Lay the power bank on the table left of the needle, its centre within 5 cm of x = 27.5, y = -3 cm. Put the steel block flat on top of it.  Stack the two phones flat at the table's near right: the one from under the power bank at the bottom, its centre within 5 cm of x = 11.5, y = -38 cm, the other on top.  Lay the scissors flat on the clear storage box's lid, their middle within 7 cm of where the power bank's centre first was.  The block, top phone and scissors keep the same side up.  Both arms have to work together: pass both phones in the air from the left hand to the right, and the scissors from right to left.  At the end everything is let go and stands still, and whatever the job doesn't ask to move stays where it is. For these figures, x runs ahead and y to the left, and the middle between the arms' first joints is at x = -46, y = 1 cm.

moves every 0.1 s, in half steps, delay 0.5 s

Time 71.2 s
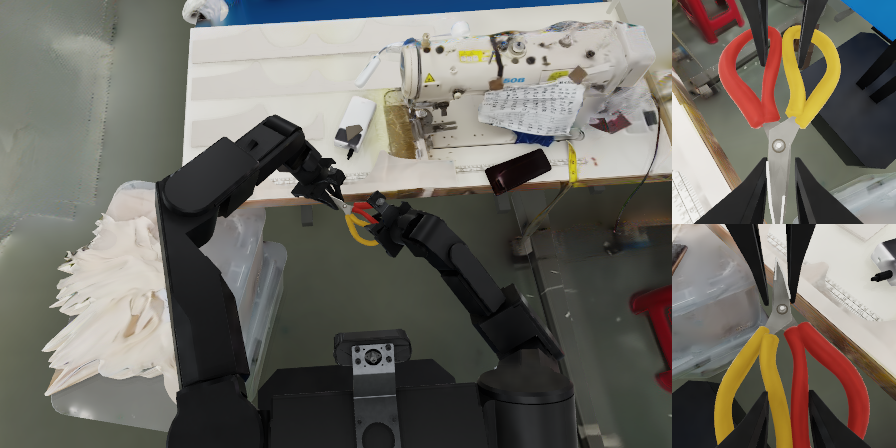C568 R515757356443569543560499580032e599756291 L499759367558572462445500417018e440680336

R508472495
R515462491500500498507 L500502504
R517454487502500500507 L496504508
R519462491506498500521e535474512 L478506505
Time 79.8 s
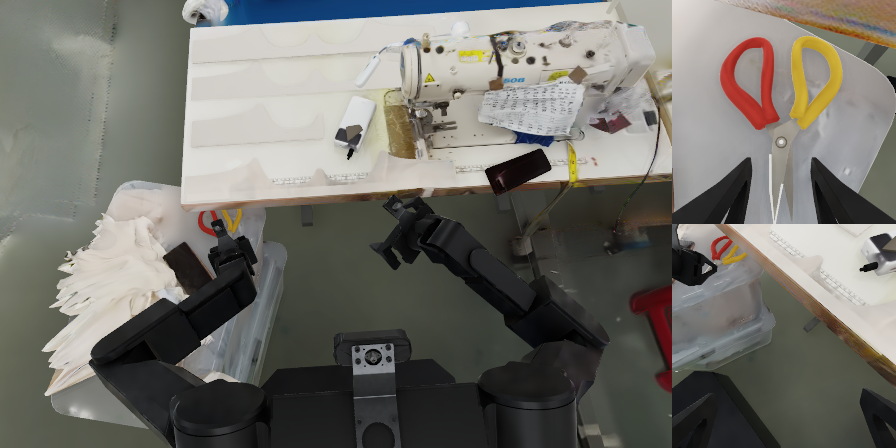C568 R522751351444571542560500580099e615743295 L429800360472571564592500540042e397734285

L478470465500468496488
L476488462498464496485
L480492467500464494493
L490498471502464492487
L492508471500466492492
L499512480500478492495
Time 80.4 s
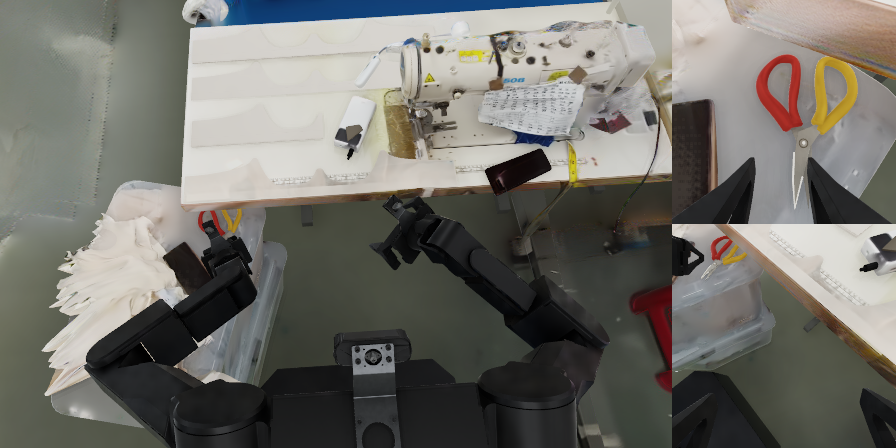C568 R522751351444571542560500580099e615743295 L425793357464570562587502549037e395733283

L499516478496478494495e563574460
L501522476492478496495e566572466
L508546468489476489500e560560472
L496542472492480496500
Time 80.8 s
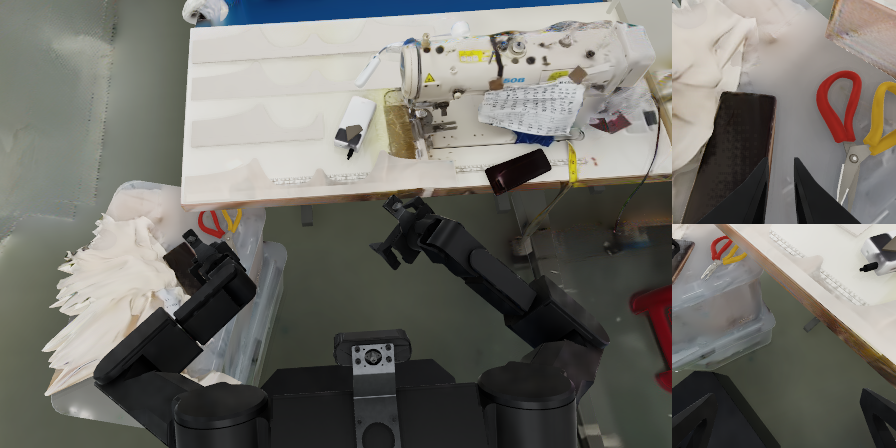C568 R522751351444571542560500580099e615743295 L415789349447568550569501572015e398739277

L487526479494484496500
L493520486496486496496
L497522484496486498500
L499528480494486496500
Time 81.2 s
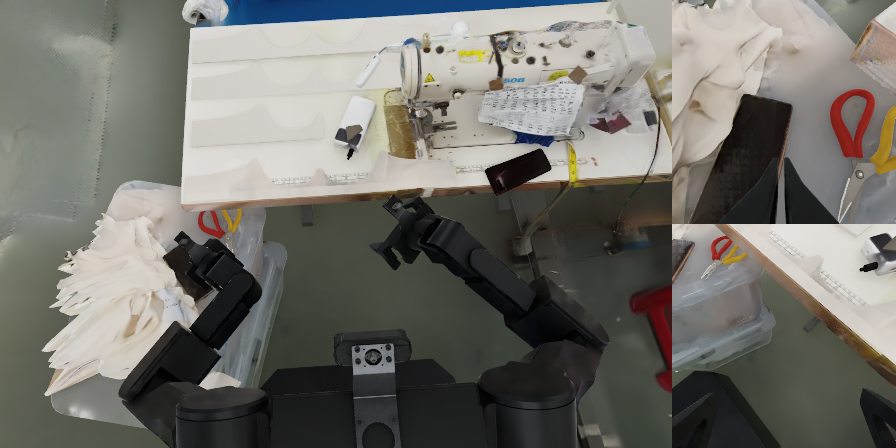C568 R522751351444571542560500580099e615743295 L413787347441568544559499581004e405749271

L501528484494490496500
L503522488496494496500
L508520493496496496500e521516491
L510518493496496496500e520516493
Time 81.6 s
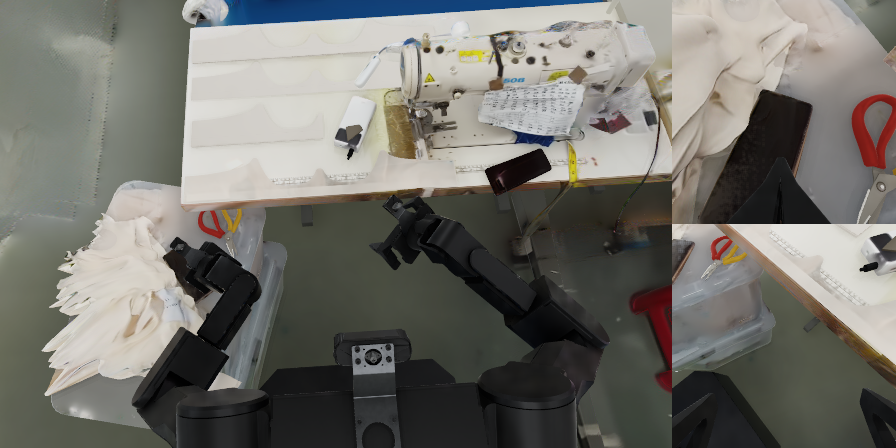C568 R522751351444571542560500580099e615743295 L409788344437568538551499586000e409753268

L513524491494496496500
L509522491494498498500
L506514494
L506510496
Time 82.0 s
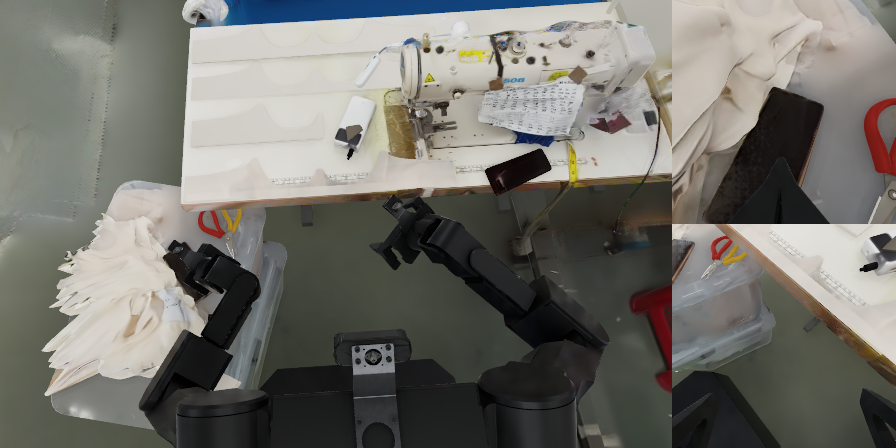C568 R522751351444571542560500580099e615743295 L408789343436569535547499588000e412755267

L504504498
L502504498
hold
hold
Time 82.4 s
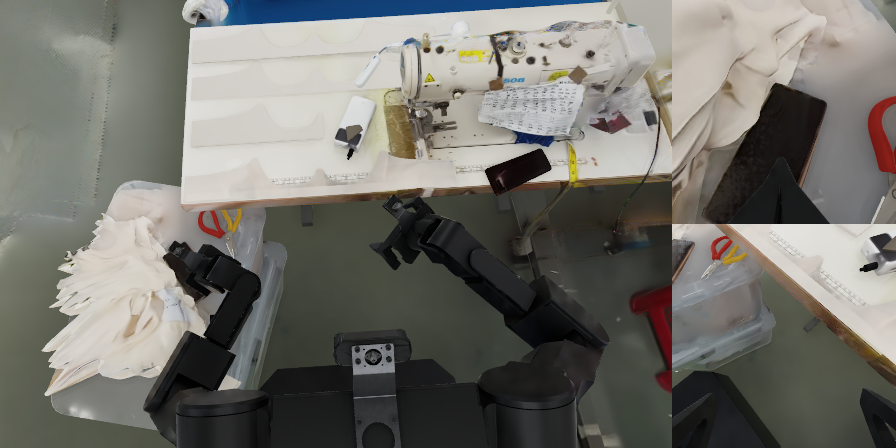C568 R522751351444571542560500580099e615743295 L409791342436570533546500589000e413756267

hold
hold
L494510502
L490522503
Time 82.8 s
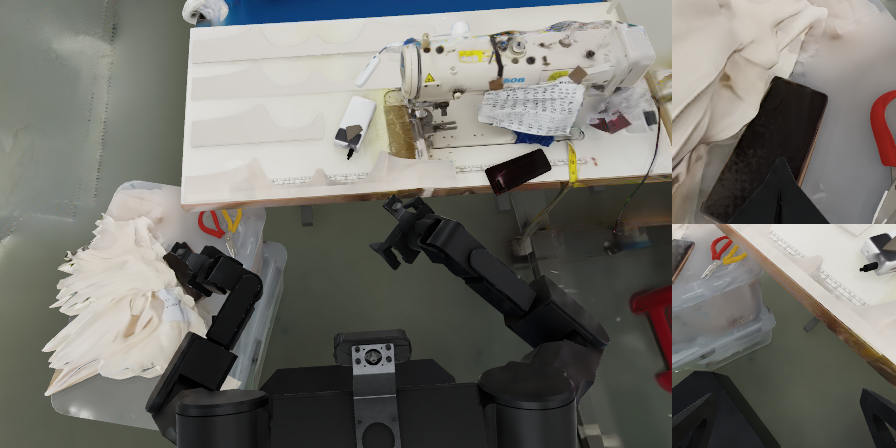C568 R522751351444571542560500580099e615743295 L410792342437570532546501589000e414757266

L488538499498494496500e552534473
L486538499498494498500e558536474
L490536495498492496500
L490528495
L490518499
L496516498e529514488
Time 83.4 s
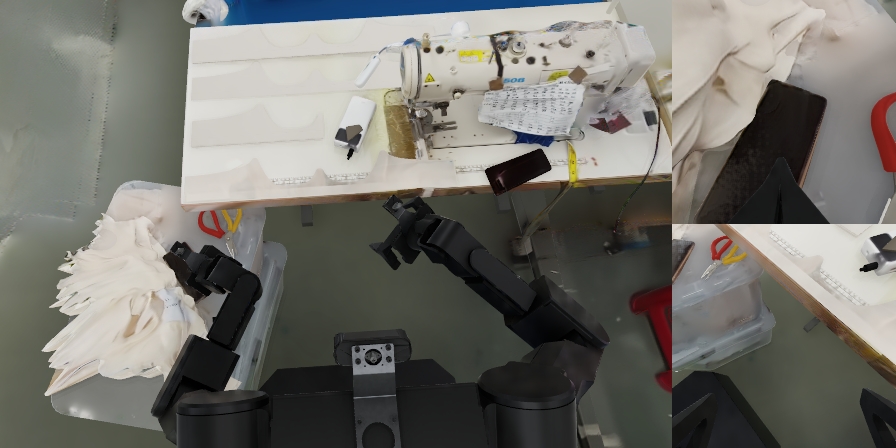C568 R522751351444571542560500580099e615743295 L408794344436569534547501588000e417759264

L500520498e533516488
L500524494
L498520496
L499522492
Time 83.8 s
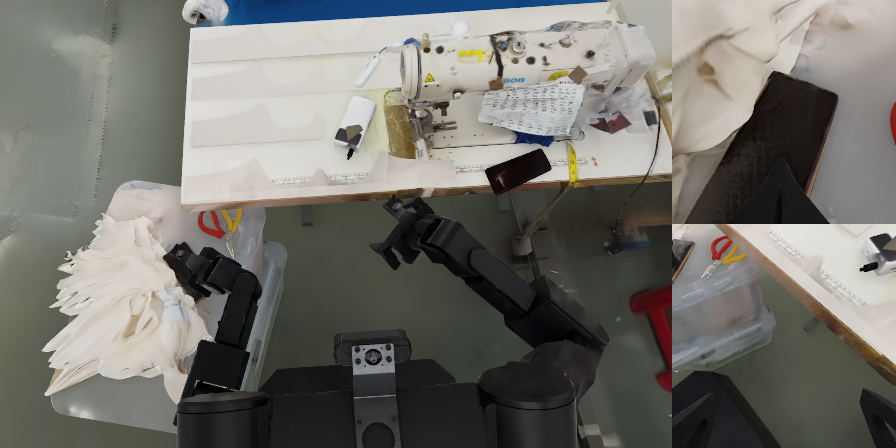C568 R522751351444571542560500580099e615743295 L406799344436570532545501589000e425764261

L509522491
L519522487494498496500
L531522486494500496500e533512492
L541520487496500496500e541516489
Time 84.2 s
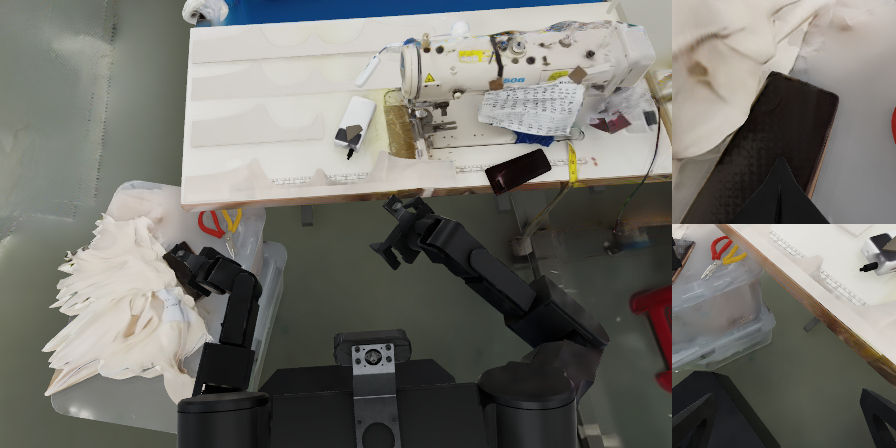C568 R522751351444571542560500580099e615743295 L406800345435569533545499589000e429766260

L547522485496498494500
L547522485495500492500
L551522485497504492500
L557522488496504494500e543514487
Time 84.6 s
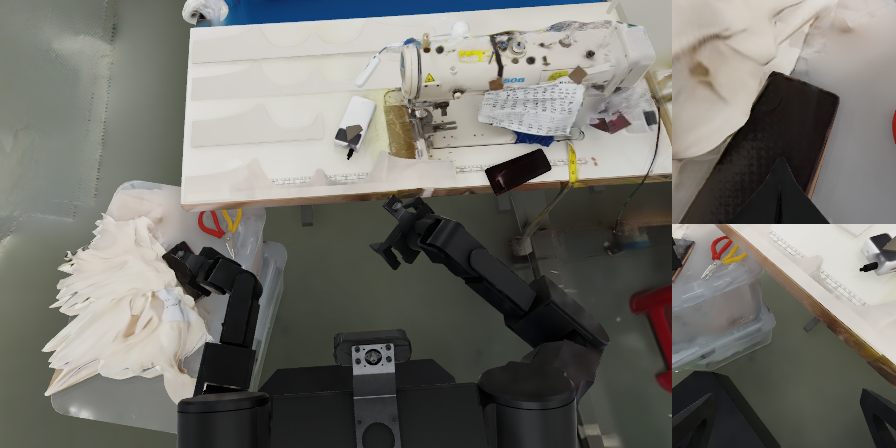C568 R522751351444571542560500580099e615743295 L406800345434568533545500589000e430766260

L561520486494504494500e551514485
L559522488497502490500
L547522487497502492500
L547522483495500492500
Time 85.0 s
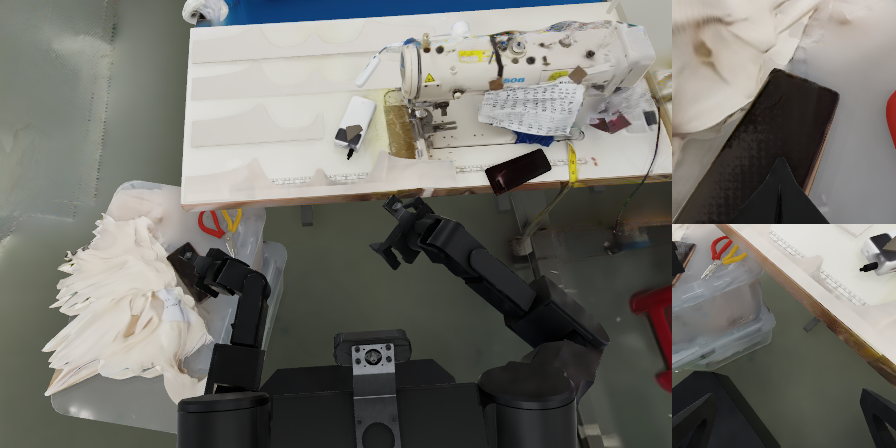C568 R522751351444571542560500580099e615743295 L410800343433567532543500590000e436768260

L551522481495500492500
L555522485496504494500e547510483
L551522485496504494500e547510481
L543522485495500490500
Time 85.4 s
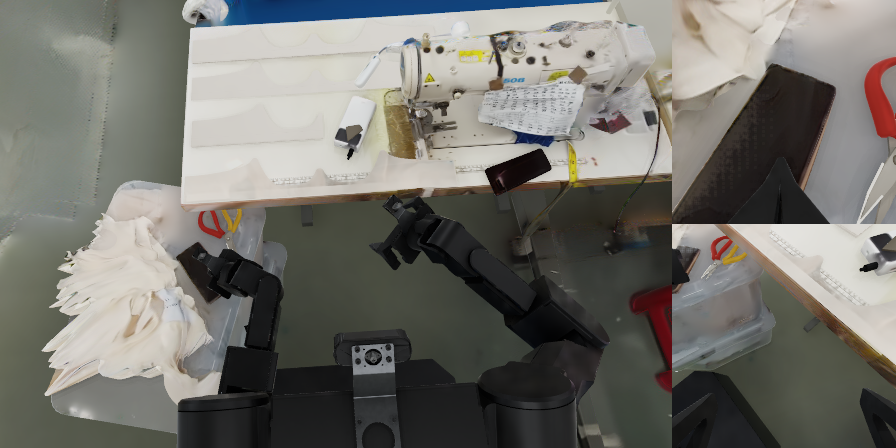C568 R522751351444571542560500580099e615743295 L418800343434567533544500590000e442770259

L523510485495500492500
L517502487494502494500
L513480487496504496500
L509460489500506500500e499502484
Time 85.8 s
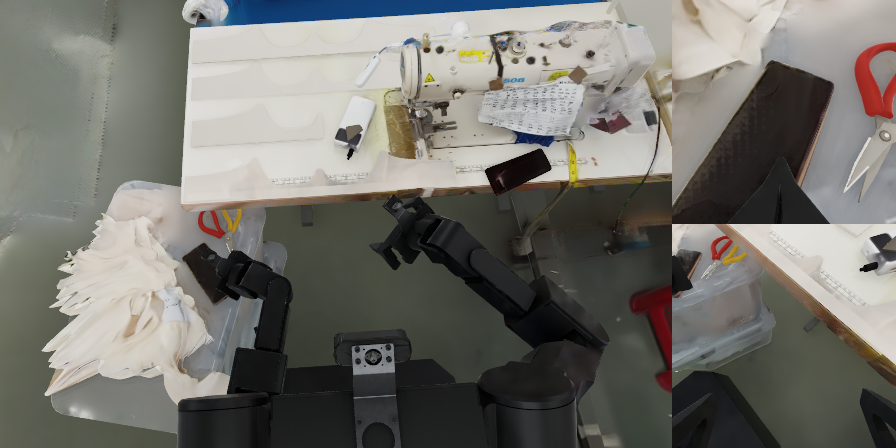C568 R522751351444571542560500580099e615743295 L424800342433567533544500590000e446771258

L503462486506516502521e490502461
L499472480508520500521
L494482468508524504538
L488486467507528508523
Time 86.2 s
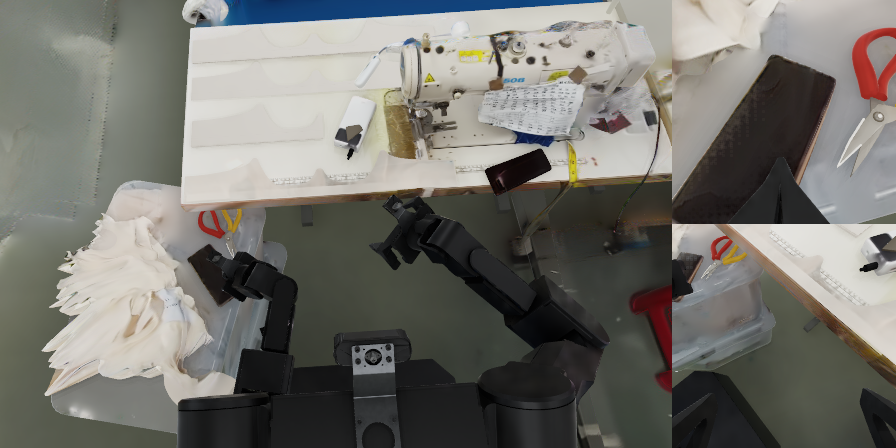C568 R522751351444571542560500580099e615743295 L427800341436571531544501590000e449771257

L494484468507528508533
L500486472508528504522
L499484484508520504513
L495482488506516504522
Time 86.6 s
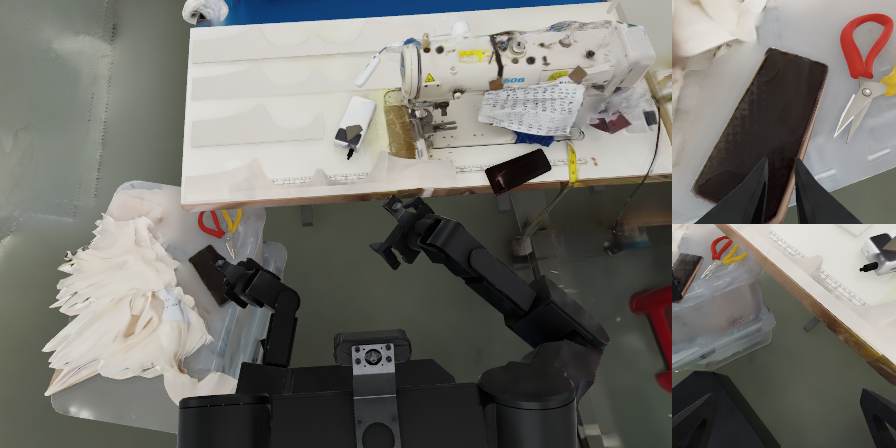C568 R522751351444571542560500580099e615743295 L430798337440571537553500585024e449772250

L500484492506516504521
L497484490506514504513
L499490486504514502500
L498486494506512502500
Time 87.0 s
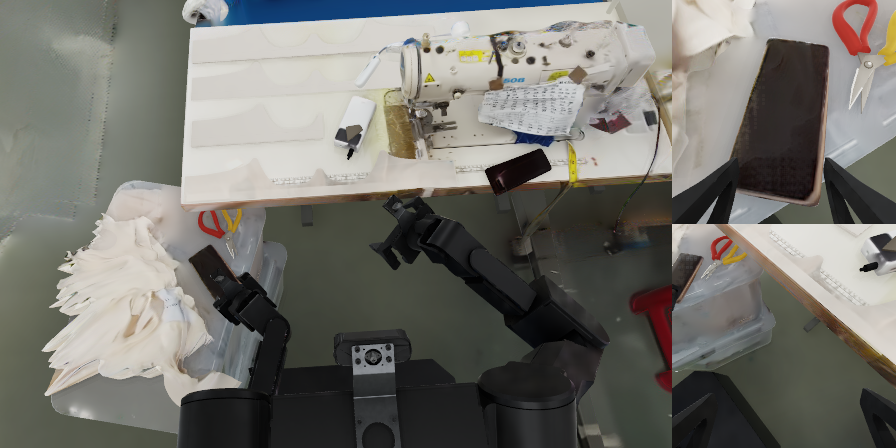C568 R522751351444571542560500580099e615743295 L430799330446568549567500574061e442770237

L496484494504512502510
L499486492504514504510
L496486496506510504506
L500488498504506502500
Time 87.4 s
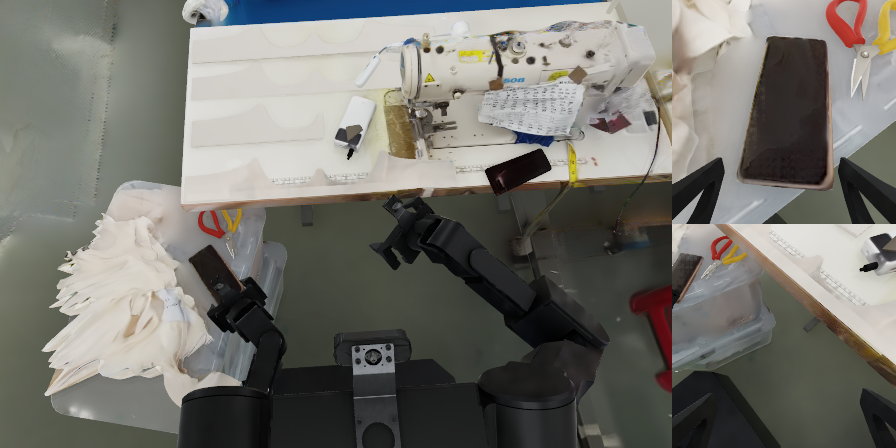C568 R522751351444571542560500580099e615743295 L430799327449567554573500568082e438768231

L502486506
L500484508
L500486506
L500484506
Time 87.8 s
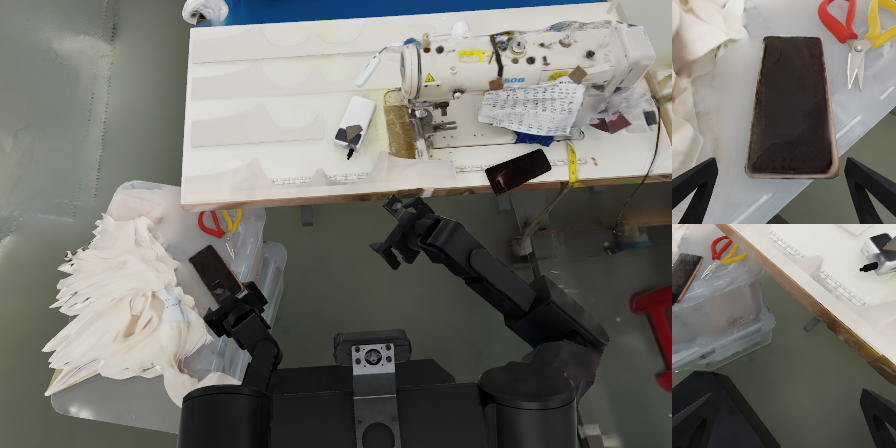C568 R522751351444571542560500580099e615743295 L430799325452565558578501563091e435766227

L500490504
L500494502
hold
hold
hold
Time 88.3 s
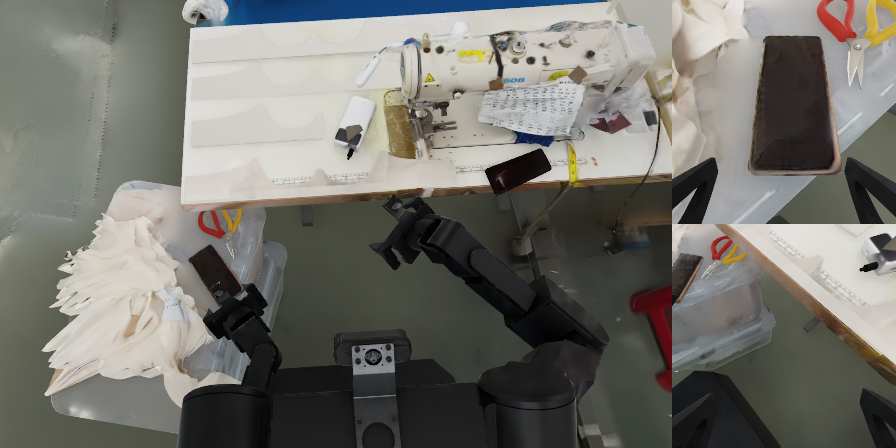C568 R522751351444571542560500580099e615743295 L430798324452564560578501562091e434766226

hold
hold
L493500516
L486502531
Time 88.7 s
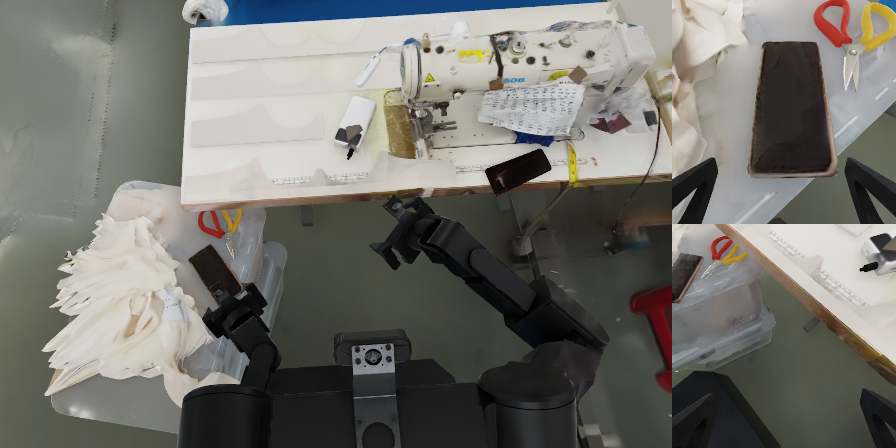C568 R522751351444571542560500580099e615743295 L430797325452564561579500561091e433766226

L477504541
L471506544
L474510524
L475510514
L479512515496498500500
L481510513
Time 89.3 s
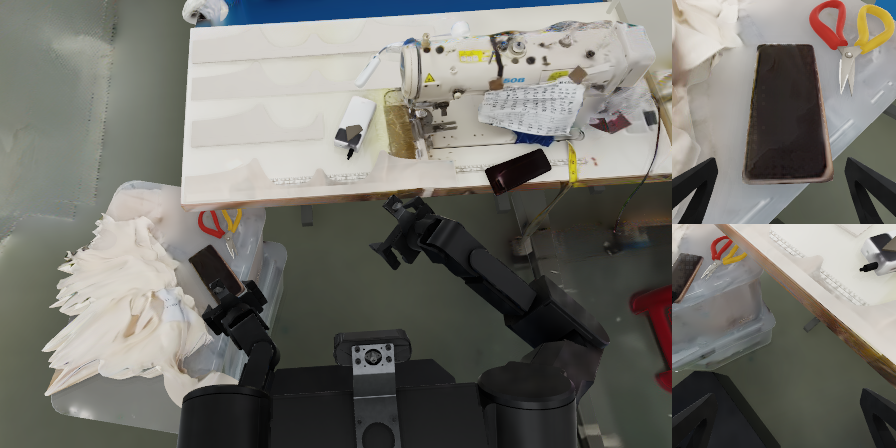C568 R522751351444571542560500580099e615743295 L430797328454564562580499560091e433766228

L480506507
L484508499
L486510499
L486512499
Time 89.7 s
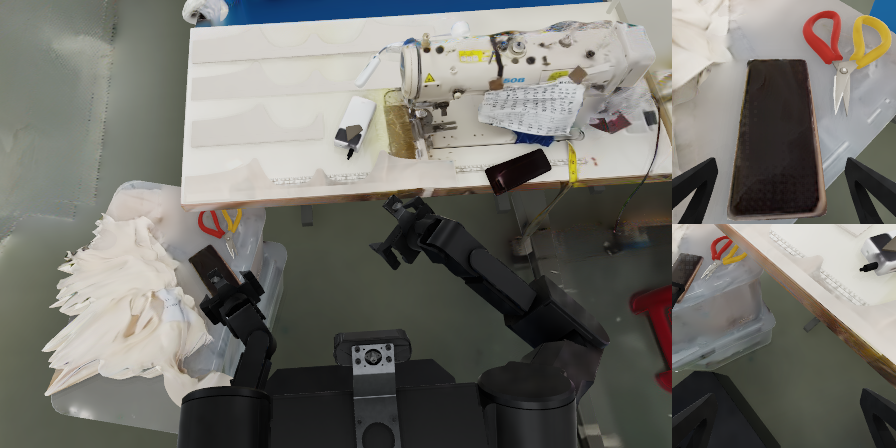C568 R522751351444571542560500580099e615743295 L428797333455564562580499560091e431766233

L486512499
L492508500
L496504502
L500510502
L500516502500500500505
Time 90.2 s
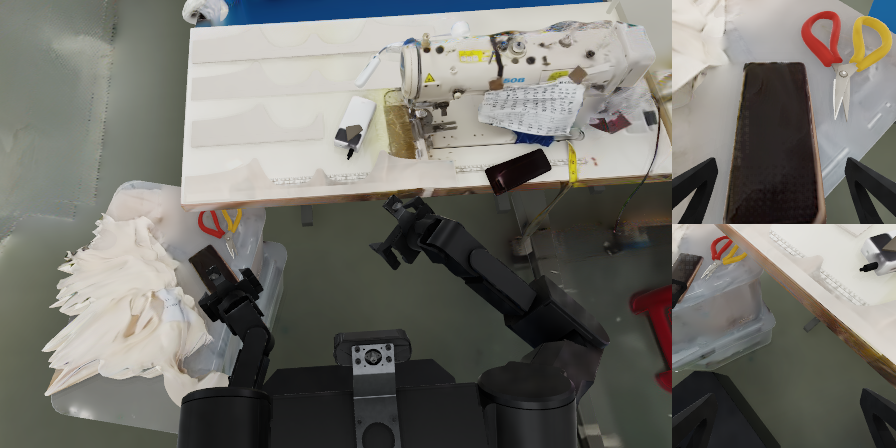C568 R522751351444571542560500580099e615743295 L427797334455565562580499560091e431766234

L500514500
L502514500
L504514500
L504514498
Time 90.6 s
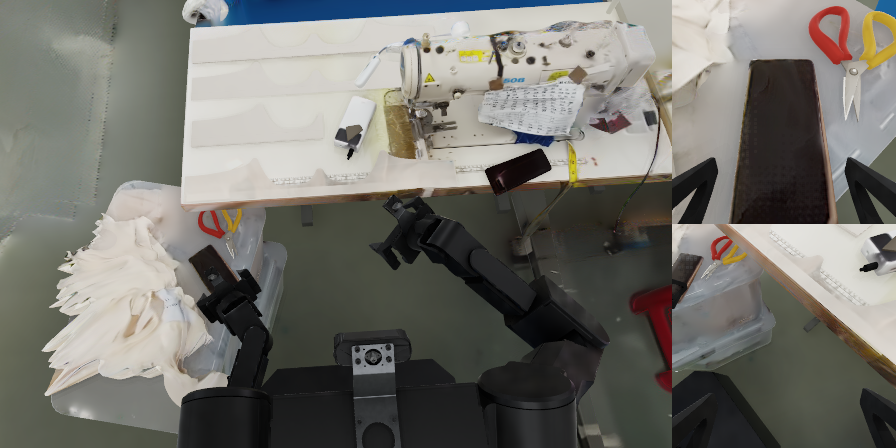C568 R522751351444571542560500580099e615743295 L426799334454565561580500560091e431766234

L504514498
L504518500
L506518498
L508512499
